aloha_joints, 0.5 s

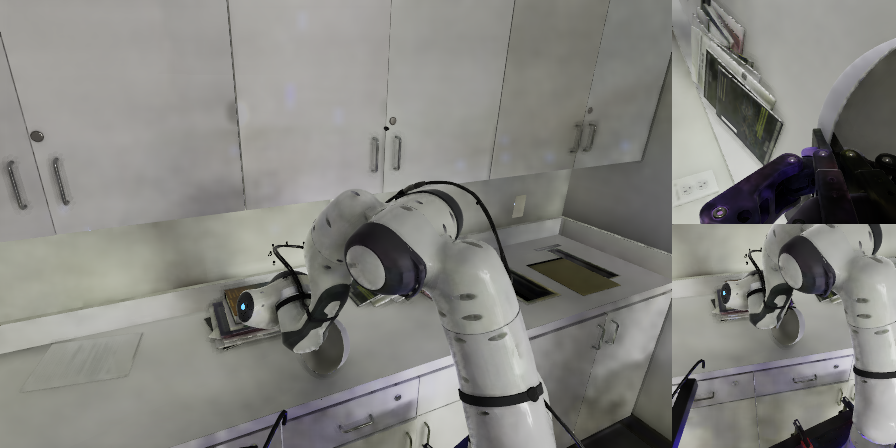R joints 30 22 -23 -121 -64 122 41, 590 -105 169, 16 -84 -52, -12 51 -85, 3. Camera -178 493 837, 73 -59 -36, -63 -78 0
[0.527, 0.381, -0.408, -2.103, -1.121, 2.131, 0.708, 0.04]

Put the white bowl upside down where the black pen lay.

[0.646, 0.473, -0.485, -2.214, -1.529, 1.898, 1.054, 0.00]
